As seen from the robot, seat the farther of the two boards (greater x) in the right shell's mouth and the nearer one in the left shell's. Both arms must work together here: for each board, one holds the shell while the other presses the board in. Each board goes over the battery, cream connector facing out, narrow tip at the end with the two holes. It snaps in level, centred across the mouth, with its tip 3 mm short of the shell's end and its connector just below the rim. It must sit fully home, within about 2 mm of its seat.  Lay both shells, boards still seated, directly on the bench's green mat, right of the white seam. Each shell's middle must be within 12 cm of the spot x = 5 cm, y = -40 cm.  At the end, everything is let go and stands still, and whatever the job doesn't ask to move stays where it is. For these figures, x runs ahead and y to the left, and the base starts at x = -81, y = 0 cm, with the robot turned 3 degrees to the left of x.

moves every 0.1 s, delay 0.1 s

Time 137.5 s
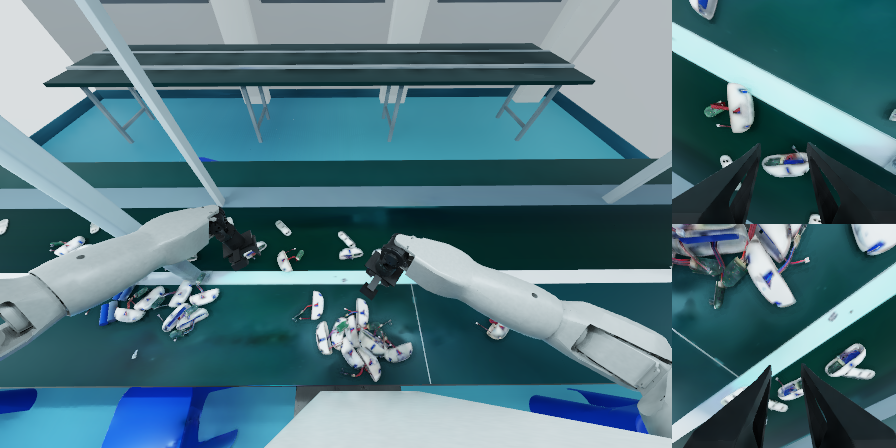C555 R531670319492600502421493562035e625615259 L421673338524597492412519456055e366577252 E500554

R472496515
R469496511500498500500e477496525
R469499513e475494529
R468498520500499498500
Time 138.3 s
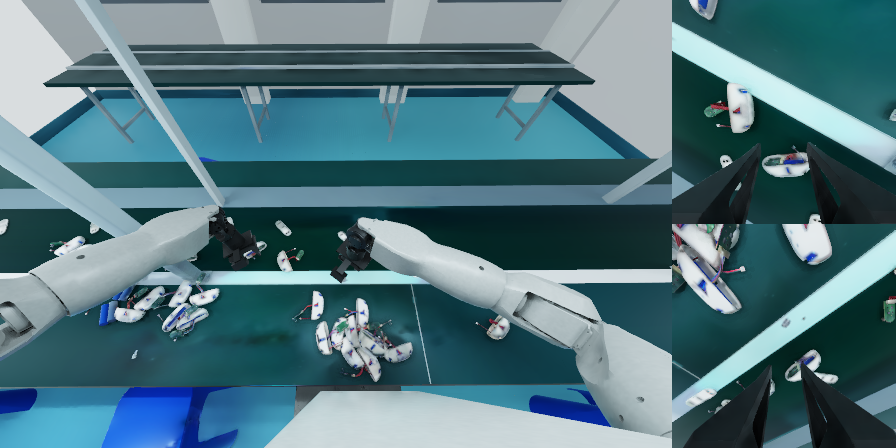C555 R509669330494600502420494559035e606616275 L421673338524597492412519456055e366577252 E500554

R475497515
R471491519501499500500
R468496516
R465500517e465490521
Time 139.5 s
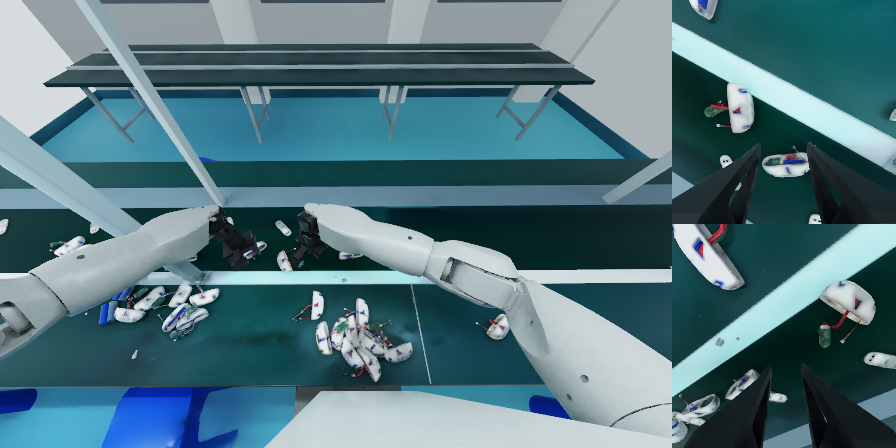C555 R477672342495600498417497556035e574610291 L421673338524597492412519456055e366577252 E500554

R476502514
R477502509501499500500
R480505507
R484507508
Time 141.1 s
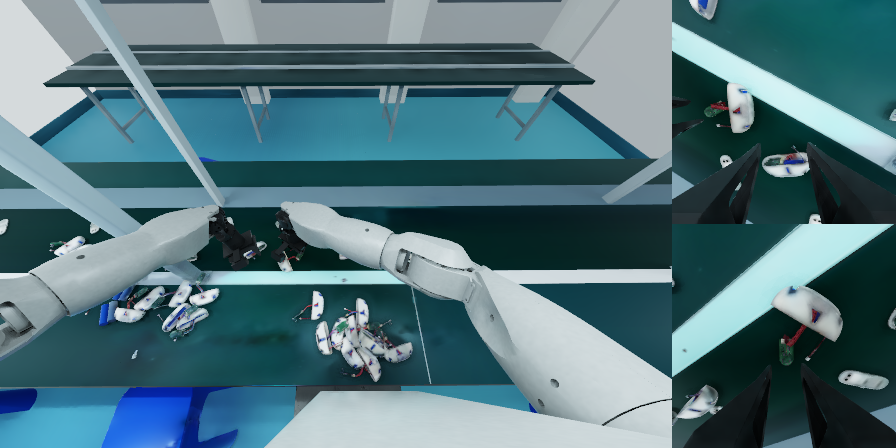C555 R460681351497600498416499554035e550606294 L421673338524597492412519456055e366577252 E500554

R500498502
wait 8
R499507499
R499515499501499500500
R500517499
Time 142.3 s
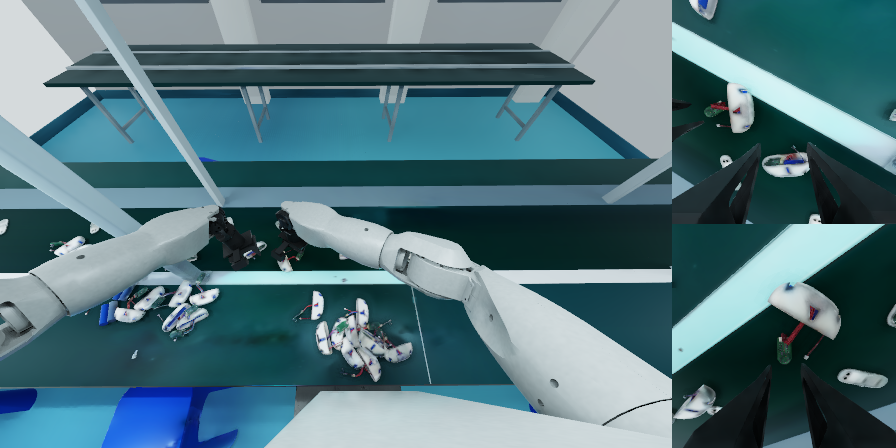C555 R459682352497600499416498554035e550606294 L421673338524597492412519456055e366577252 E500554

R500517496
R500514496500499500500
R500510497
R501505498
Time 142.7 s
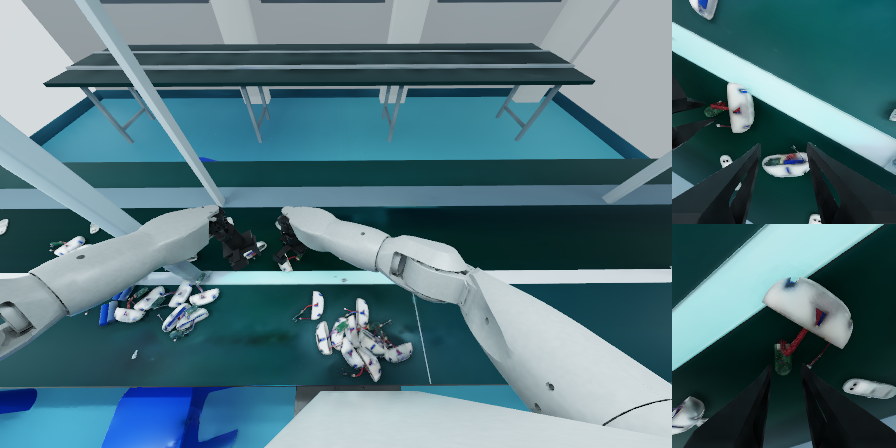C555 R459687352497600500415497553035e548607293 L421673338524597492412519456055e366577252 E500554

R501506498
R500507498
R500508498
R500506497
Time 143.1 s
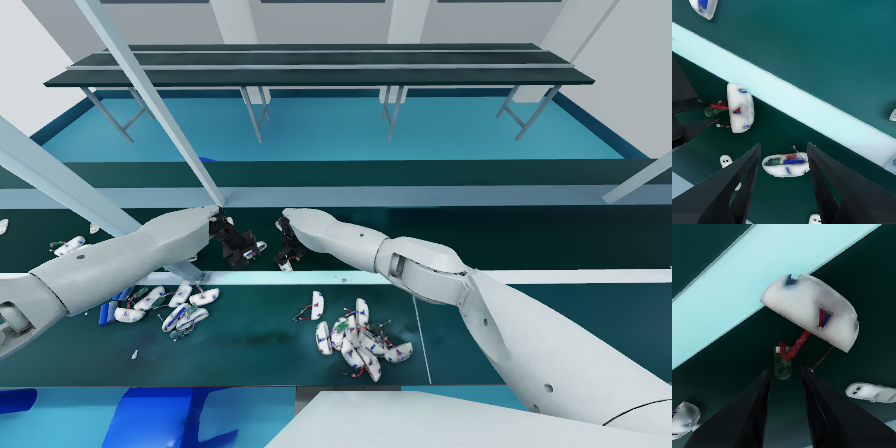C555 R459689352496600500415497553035e547608292 L421673338524597492412519456055e366577252 E500554

R500504498
R500504498
R501503498
R501502497
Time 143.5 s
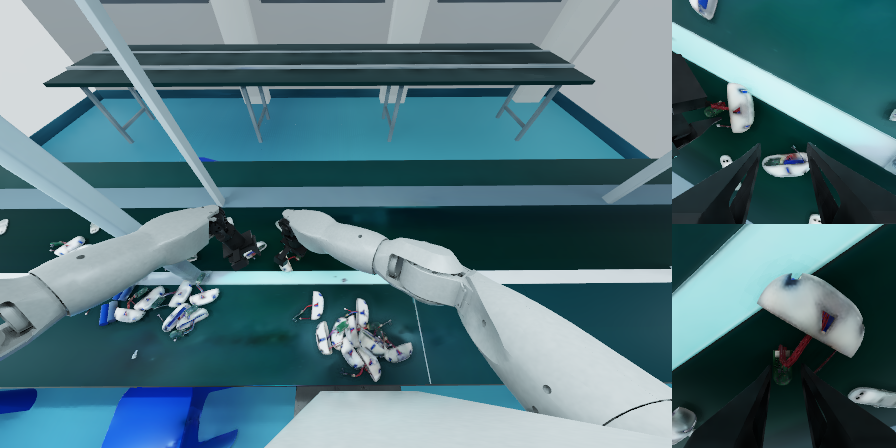C555 R459691352496600500415497553035e546608292 L421673338524597492412519456055e366577252 E500554

R501501498500500500481
R501500499500500500481
R501501498500500500490
hold
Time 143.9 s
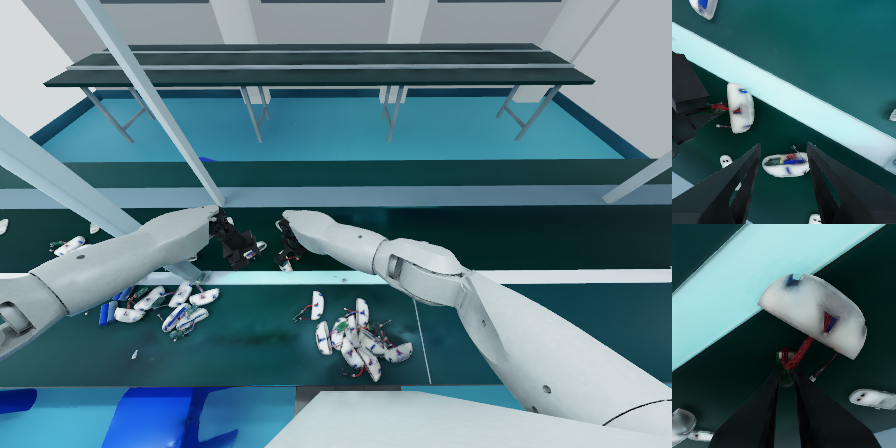C555 R459691352496600500415497553017e546608292 L421673338524597492412519456055e366577252 E500554

hold
hold
hold
hold
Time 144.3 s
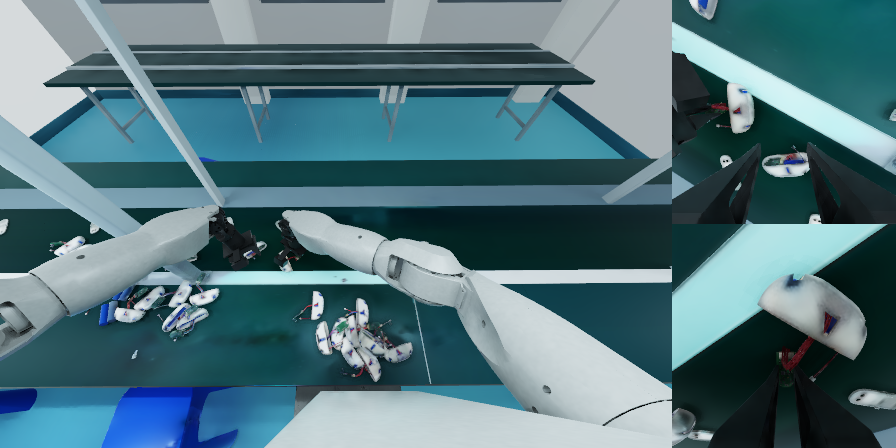C555 R459691352497600500415497553017e546608291 L421673338524597492412519456055e366577252 E500554

hold
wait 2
R500493499498503502500 L505500502
R500487498496506504500 L510502504
R501488498493510506500 L513503505
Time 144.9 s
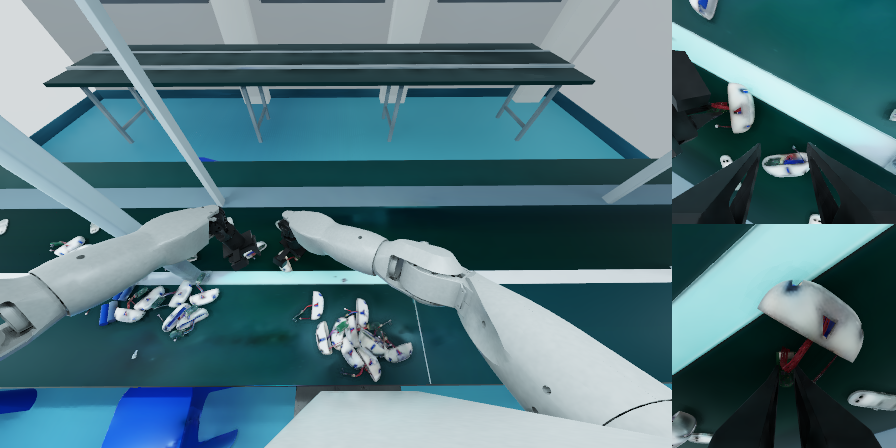C555 R457691350494600498416496554017e547609291 L421673339524597492412519456055e366577253 E500554

R505490503492514508500 L513503504
R507494503491516508500 L511502503
R508497501490515508500 L508502503
R505497499490514509500 L507502504
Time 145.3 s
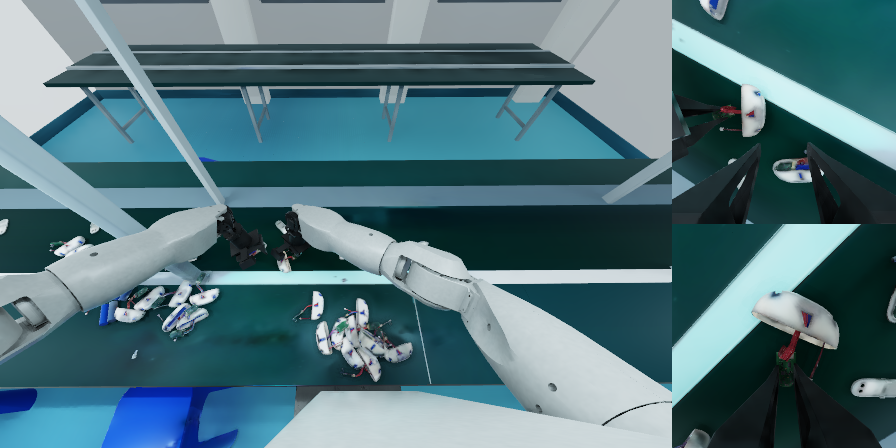C555 R457687350481598488428494569017e550611290 L426674340526596492412520457055e368579255 E500554

R504496498490515509500 L506502504
R504495499490515509500 L509502503
R505496500491515509500 L510502503
R504496500491515509500 L510503504
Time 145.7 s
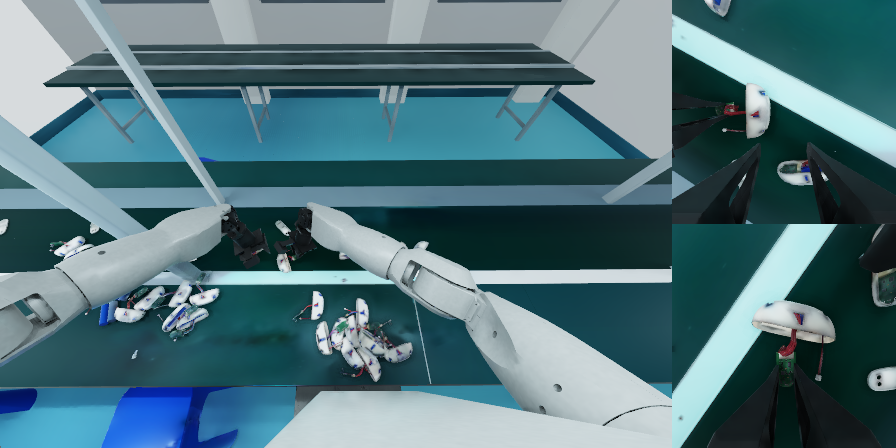C555 R457687348465592480444497583017e554616286 L429675342525596492412520457055e370580257 E500554

R504496499490515508500 L510503504500499500500
R504495499490515509500 L512504504
R504494500491514509500 L513504505
R504495499491513508500 L514505505
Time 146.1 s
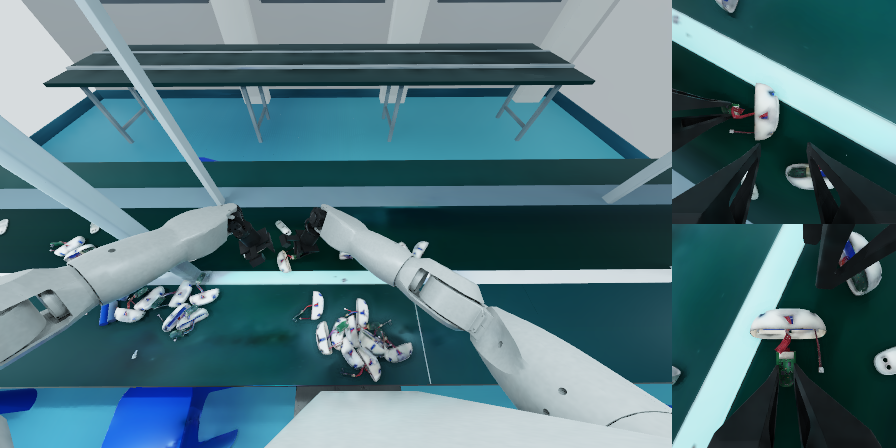C555 R458685347449583477463503593017e558621281 L433676344526596493412520456055e371582259 E500554

R504496499492512507500 L514504504
R502494500494509506500 L512503503
R502495500497505503500 L506502502
R502495502497504502500 L504502502
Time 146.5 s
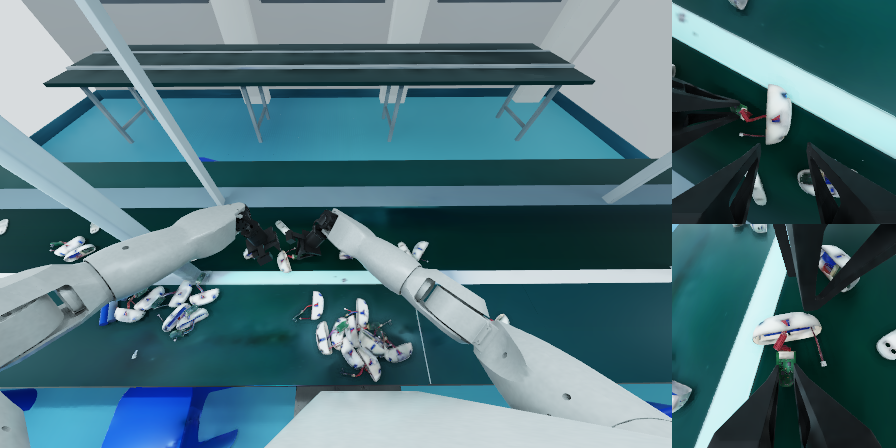C555 R458685346438575477476510597017e561625277 L438678345526596493412521456055e374584262 E500554

R501493503497505503500 L504502502e502496505
R501492504497506504500 L506502502e503496506
R502494501496506504500 L508501504
R502495501496506504500 L509499506
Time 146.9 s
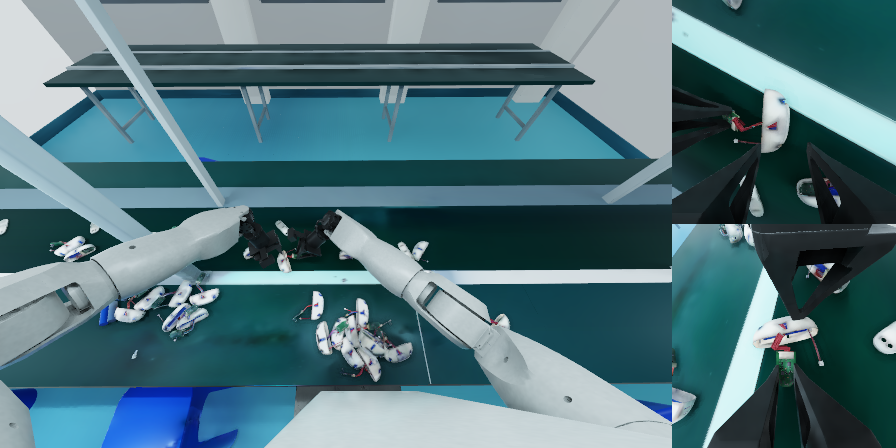C555 R458684346433571478482513598017e561627274 L439681344525597491412518456055e375584263 E500554

R503496502498503502500 L506498505
R502496503 L502498503
R501494504 L500498502
R501494505 L499498502
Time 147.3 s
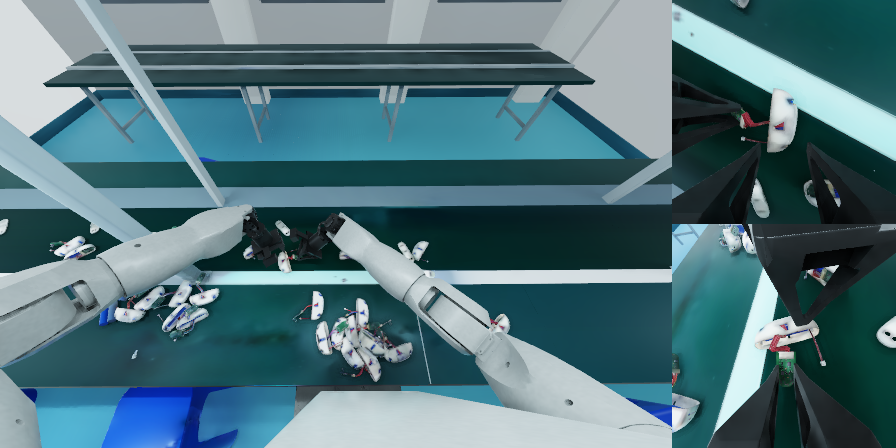C555 R459684345431569479486516598017e562628272 L441681345525596491412519456055e376585264 E500554

R501494505 L500498502
R501495504 L500498502
R500496502 L500498501
R500497501 L500498501
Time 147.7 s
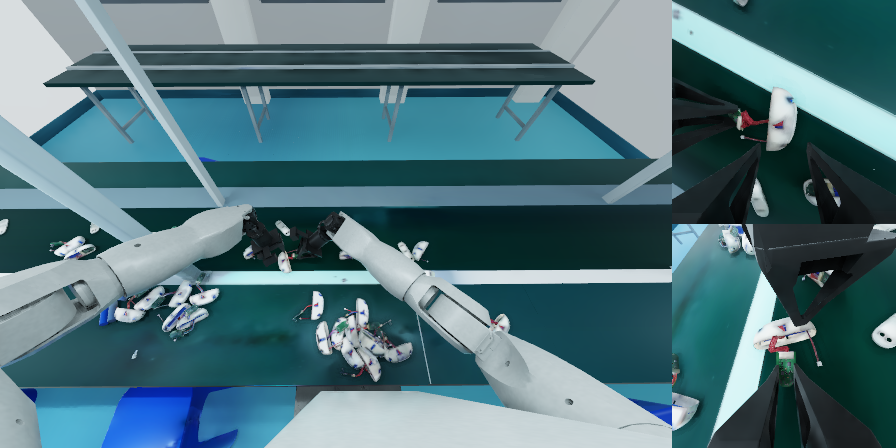C555 R459684346431569479486515598017e562628273 L441681345525597491412519456055e376585265 E500554

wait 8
L503506500501503500500
L506512500501506500500
L507515499500507500500
L507513498499507500500
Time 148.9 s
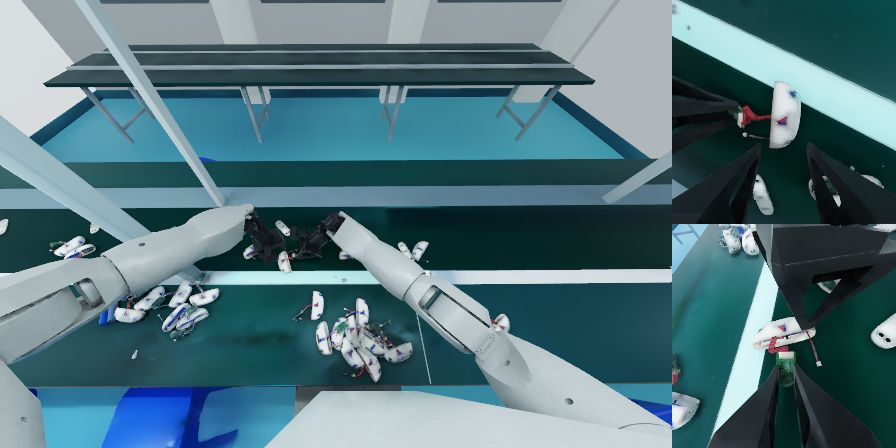C555 R459683346431569479486515598017e562628273 L442682348525597493411520459055e377585266 E500554

L505513496499506500500
L502510496500504500500
L501508496
L501508496
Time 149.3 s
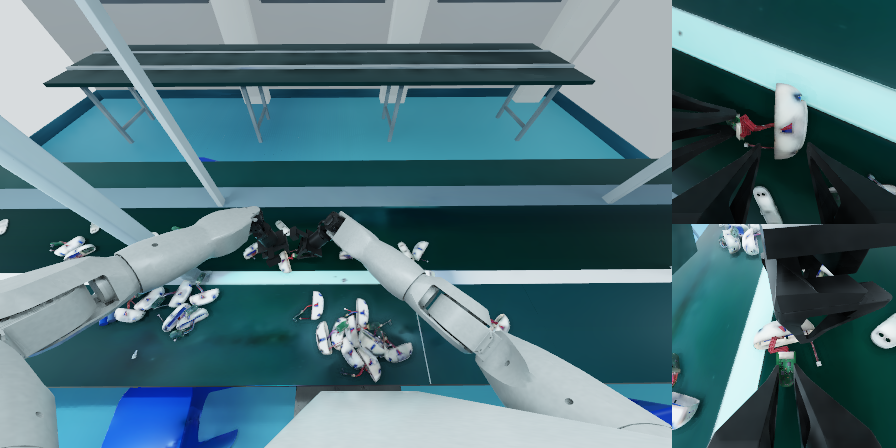C555 R459683346431569479486515598017e562628273 L444686348525596492409521465055e380588268 E500554

L501510495
L501507495
L501505496e501496504
L500504497e501495504
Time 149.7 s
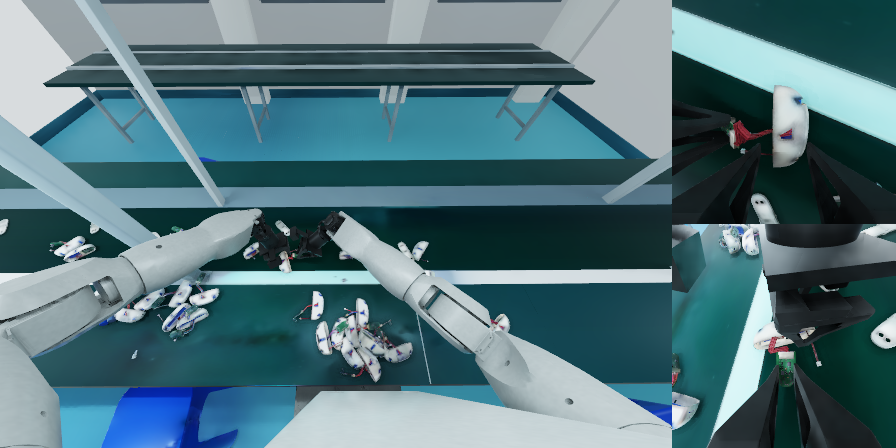C555 R459683346431569479486515598017e562628273 L444688347525596491408521465055e381588268 E500554

L499502499
L500498502
L500499500500500500460
L500499500500500500460
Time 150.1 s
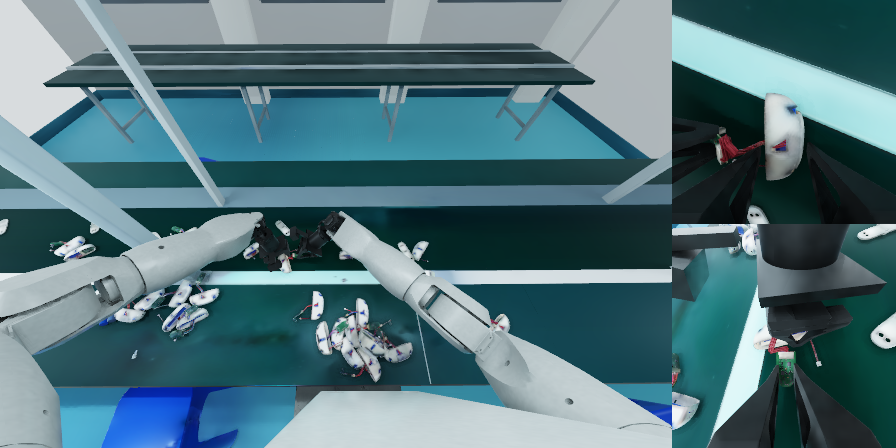C555 R459683346431569479486515598017e562628273 L444690345524596490408519466048e381588268 E500554

L500499500500500500460
L500498500500500500463
L500499500500500500463
L500499500500500500463
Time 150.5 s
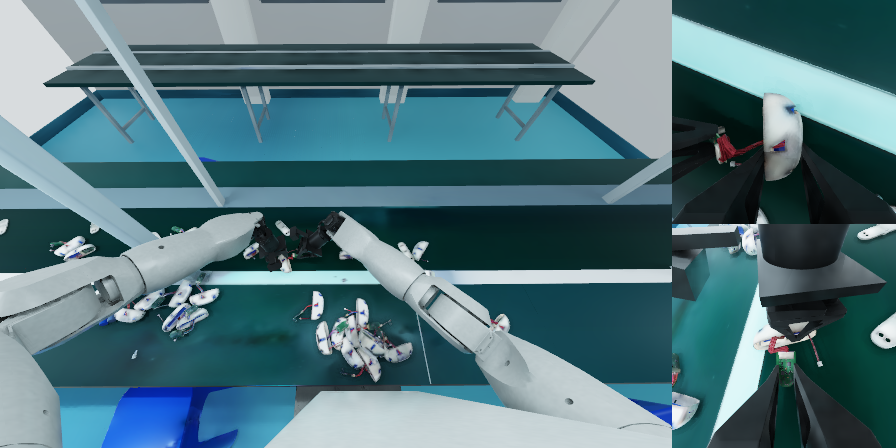C555 R459683346431569479486515598017e562628273 L444691345524597490408519466038e380588268 E500554

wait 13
R500484501500499499500 L501484500505495498490
R501469502499498498500 L502469500510489495490
R502463505500497498500 L501464499513487494490
R503465509501497498500 L495469498512487495490
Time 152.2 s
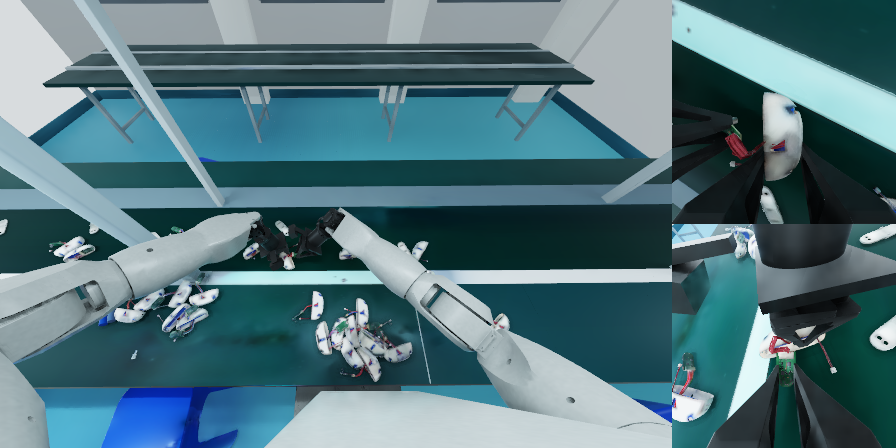C555 R459677346432570476484517597017e563627274 L446683347529596502413527460038e377585264 E500554

R504471508500497498500 L499475497512488496490
R505474507500497498500 L500478496511488496490
R505478507500497497500 L504481496511488495490
R505480508500498497500 L504482499512487495490
